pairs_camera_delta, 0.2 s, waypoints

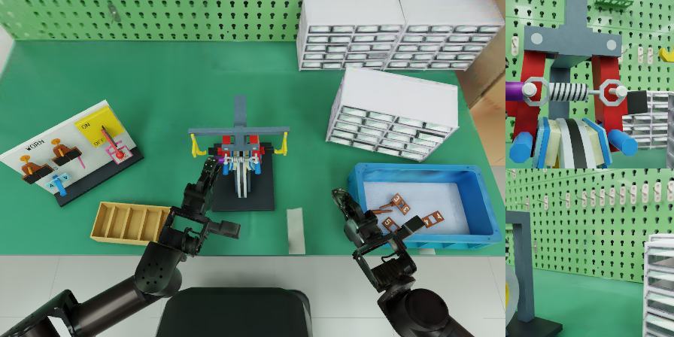R 213 64 803, -42 -76 50, 5 53 84, 0. L -105 -9 846, 32 -86 40, 1 42 91, 33. Camera 990, 0 -43 -90

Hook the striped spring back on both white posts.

R: position x=+0 y=+1 z=+0 | L: position x=-10 y=+27 z=-11 rotation rx=+0.0 ry=-0.5 rz=-0.4 grip=+1
